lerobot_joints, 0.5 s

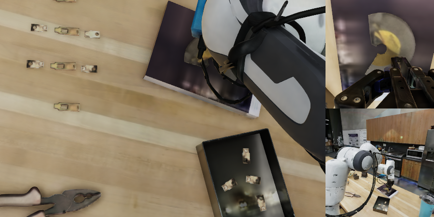R joints -26 16 17 -114 -8 130 104, 594 -116 34, 1 -4 -100, 95 -32 2, 11. Camera 297 206 695, 27 -27 -92, -7 -96 26
{"j1.pos": -26.1, "j2.pos": 15.9, "j3.pos": 16.7, "j4.pos": -113.8, "j5.pos": -8.1, "j6.pos": 130.2, "j7.pos": 103.7, "grip.pos": 13}

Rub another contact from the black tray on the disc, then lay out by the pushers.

{"j1.pos": -20.5, "j2.pos": 8.0, "j3.pos": 21.5, "j4.pos": -121.1, "j5.pos": -5.2, "j6.pos": 128.7, "j7.pos": 108.6, "grip.pos": 0}
